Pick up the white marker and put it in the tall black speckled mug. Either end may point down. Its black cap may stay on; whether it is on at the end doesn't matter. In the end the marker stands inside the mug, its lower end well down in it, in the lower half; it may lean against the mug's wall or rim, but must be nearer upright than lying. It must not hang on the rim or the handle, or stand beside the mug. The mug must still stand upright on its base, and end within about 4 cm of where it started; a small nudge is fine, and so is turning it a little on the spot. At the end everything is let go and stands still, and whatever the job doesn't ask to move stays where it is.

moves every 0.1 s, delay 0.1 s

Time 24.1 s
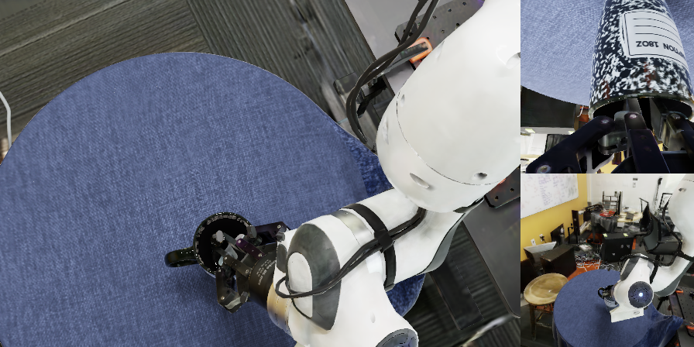C577 R487781291447574543438501422015e562639321

hold
R502500501
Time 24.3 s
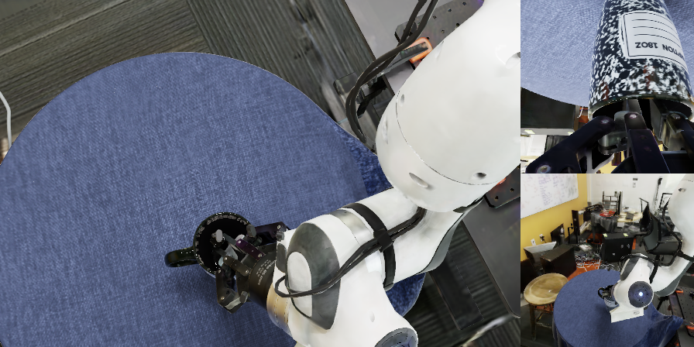C577 R487781290447574542438501421015e562639321

R502500501
R502500501
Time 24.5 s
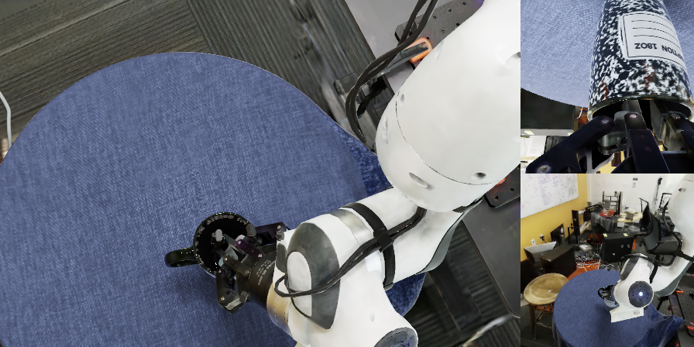C577 R487782290448574542438501421015e562639321

hold
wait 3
R500499500500500500514
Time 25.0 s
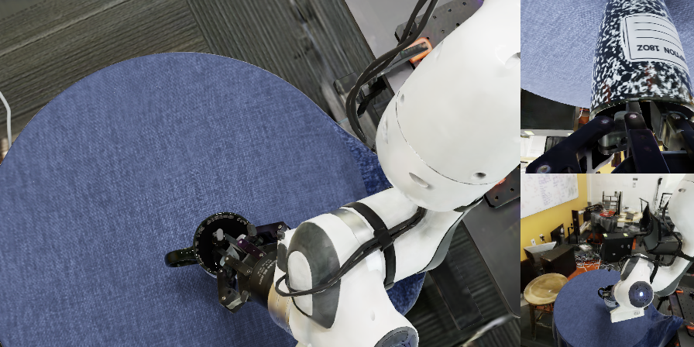C577 R487782290448574542438501421015e562639321

R500499500500500500513
R500499500500500500513
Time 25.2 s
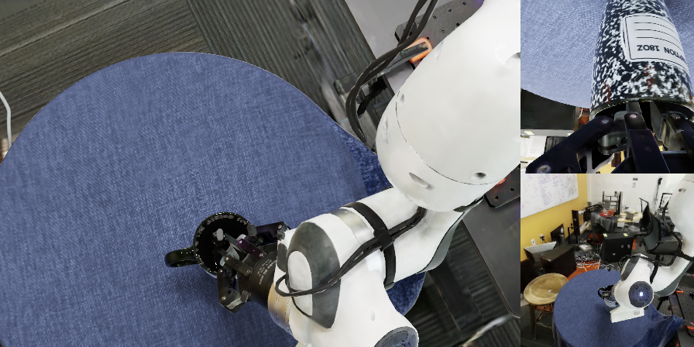C577 R487782290448574542438501421021e562639321

R500499500500500500507
hold
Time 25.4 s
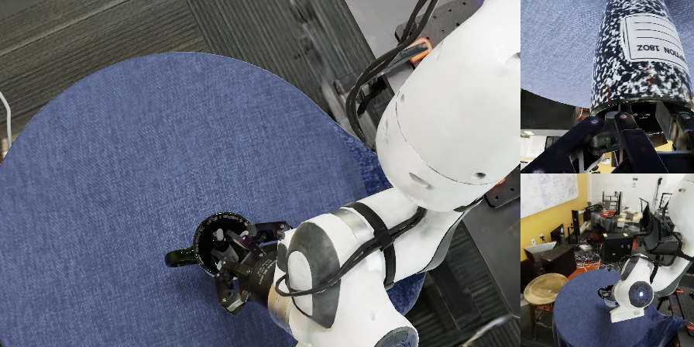C577 R487782290448574542438501421028e562639321

hold
hold
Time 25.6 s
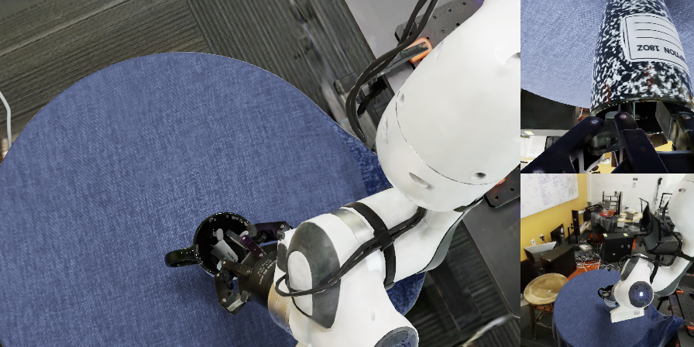C577 R487782290448574542438501421028e562639321

hold
hold
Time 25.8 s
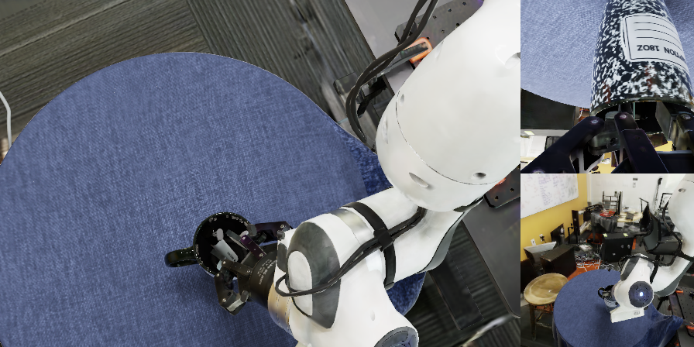C577 R487782290448574542438501421028e562639321

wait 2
R503488498
R506478496
R515460489500500500540
R525447484501501500540
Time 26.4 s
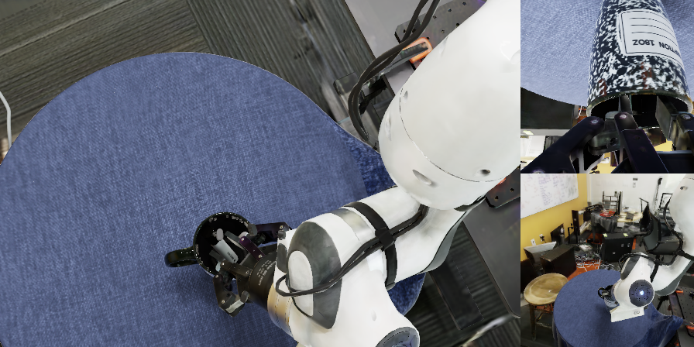C577 R487778289447575541438500421030e564637322

R535438479502501500540
R541436477503501500540
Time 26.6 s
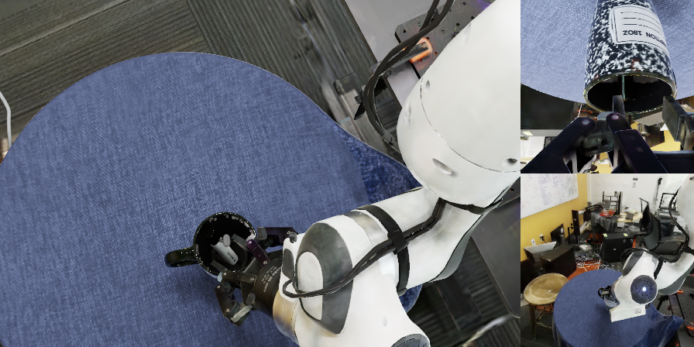C577 R490770285447575540438499421048e569633324

R533453486503500500539
R522472497503500500530
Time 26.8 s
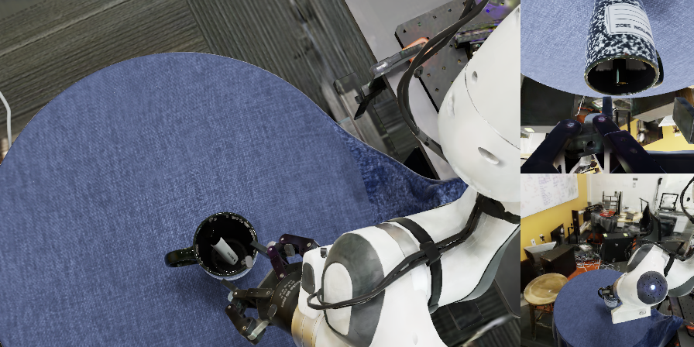C577 R496761280447574540439499421065e575630327

R512489506503501499522
R506499510503502498513
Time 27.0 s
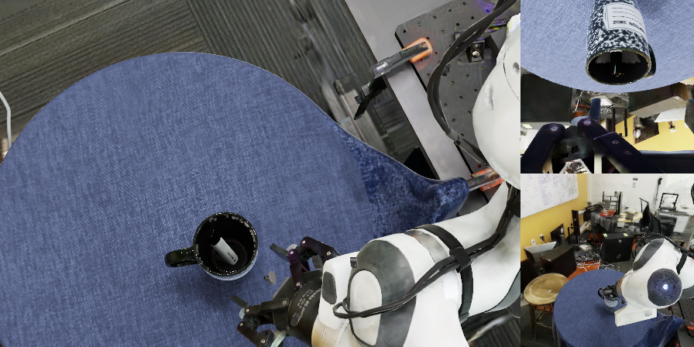C577 R498758279445574540440498420082e577628328

R504502508503502498500
R502501506502502499500
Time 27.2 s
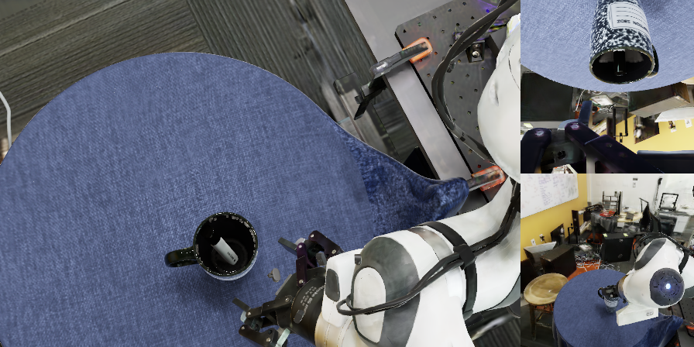C577 R498759280446574540439499421087e578628328

R501501504
R501500502
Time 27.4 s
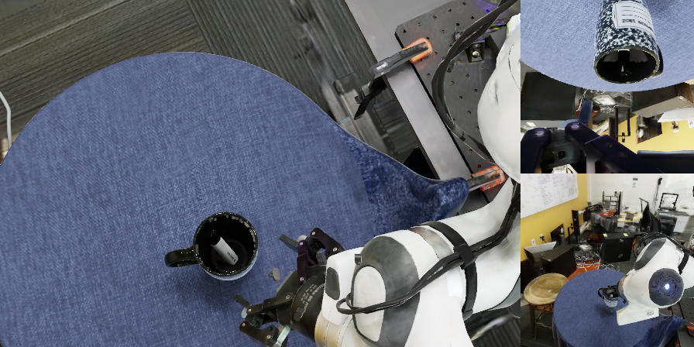C577 R499759281447574542438500421087e578628328

hold
hold
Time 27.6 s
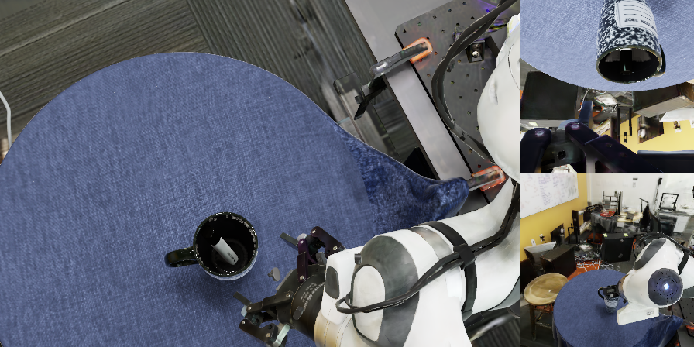C577 R499759282447574542438500421087e578628328

hold
hold
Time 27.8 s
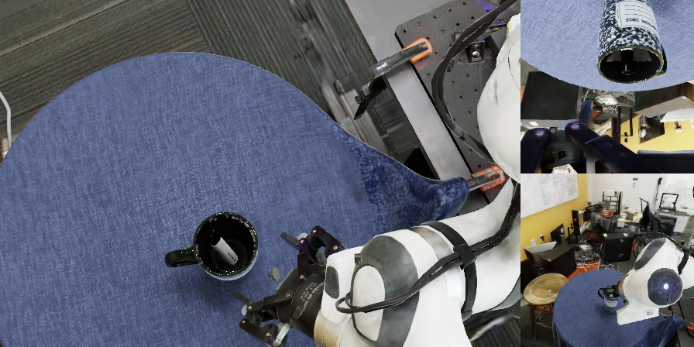C577 R499759282447574542438500422087e578628328

hold
hold
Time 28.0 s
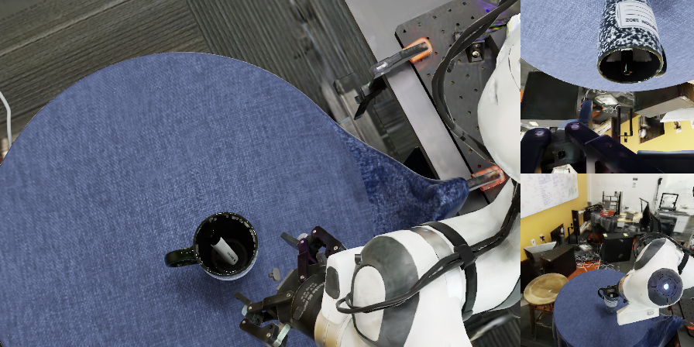C577 R499759281447574542438501421087e578628328

hold
hold
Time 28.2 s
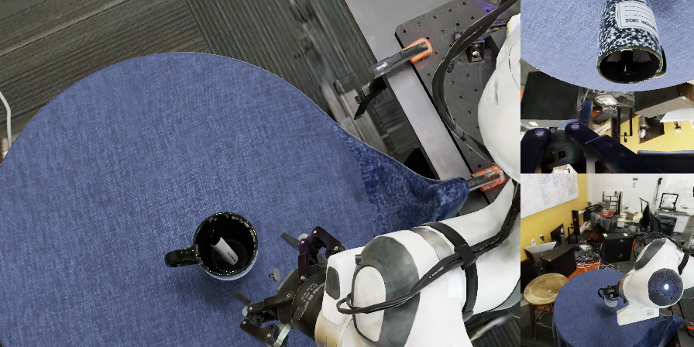C577 R499759281447574542438501421087e578628328

hold
hold
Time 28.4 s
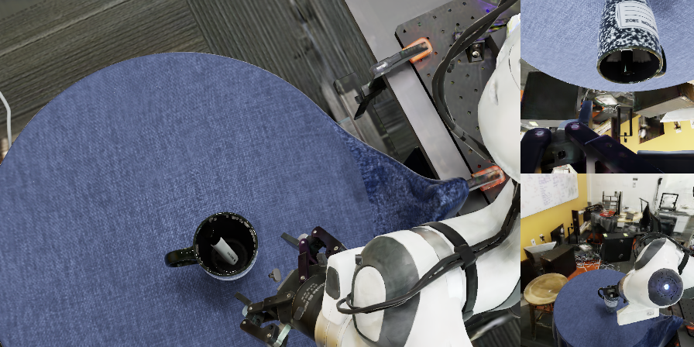C577 R499759281447574542438501421087e578628328

hold
hold
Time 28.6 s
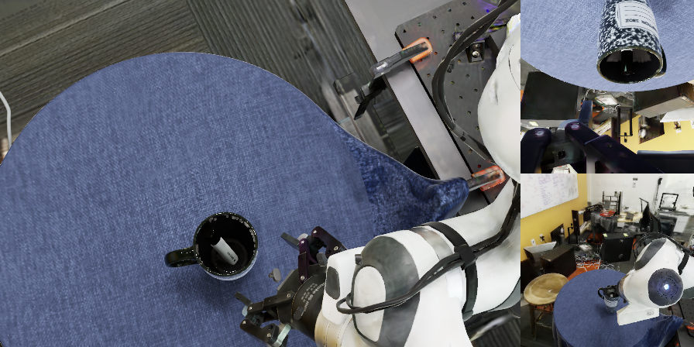C577 R499759281447574542438501421087e578628328

hold
hold
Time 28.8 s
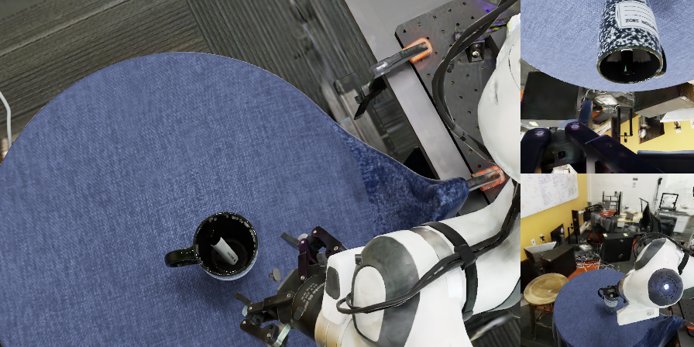C577 R499759281447574542438501421087e578628328

done
